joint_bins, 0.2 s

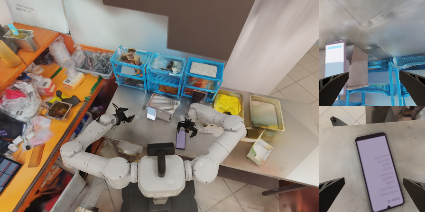R joints 16 -42 -46 -94 13 -36 59, 348 -209 68, -30 20 -93, 40 92 7, 89. L joints 14 -21 14 -92 107 -3 17, 532 215 119, 61 -59 -53, 70 72 1, 89. Camera -191 24 1314, 54 -3 -84, -4 -100 1

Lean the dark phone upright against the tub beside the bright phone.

119 107 131 133 115 120 129 254 128 128 128 128 128 128 128 255
